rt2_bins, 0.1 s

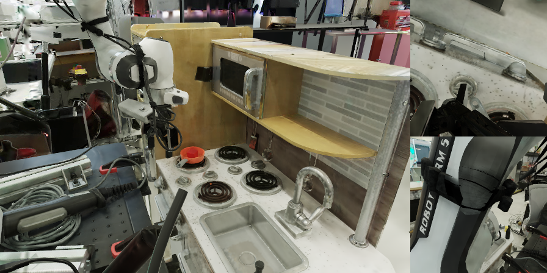R 430 318 103, -5 -2 -100, -43 90 0, 88. Camera 295 -485 534, 31 85 -42, 94 -34 0

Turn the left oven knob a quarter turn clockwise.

0 128 128 128 128 128 128 1
